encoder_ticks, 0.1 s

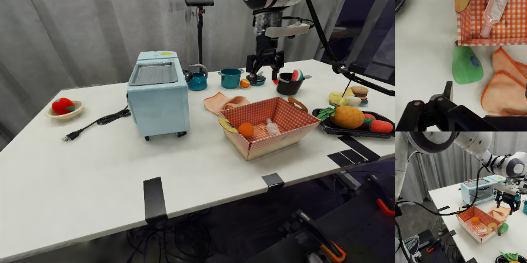R joints -4 30 -4 -95 1 110 -5, 602 -83 141, -26 2 -97, 6 100 1, 88. Camera 147 383 393, 72 -28 -63, -39 -92 -4
1999,2392,2005,971,2060,3299,1989,88

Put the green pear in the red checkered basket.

1997,2451,2001,1056,2040,3251,1963,88
